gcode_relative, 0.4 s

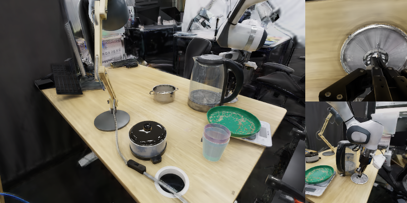R 519 -255 24, 2 22 -97, -100 7 -1, 4. Camera 209 526 406, 66 -58 -49, -67 -74 -2

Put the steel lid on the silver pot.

G91 G1 X-0.2 Y0.2 Z0.3 A0.0 B0.0 C0.0 S0.0
